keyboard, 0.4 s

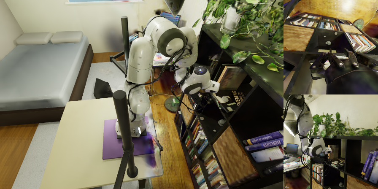R 482 765 681, 44 88 15, -27 -2 96, 54. Camera 1156, 0 72 69, 100 0 0

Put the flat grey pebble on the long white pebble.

> a9 f46 w8 q1 j2 x1
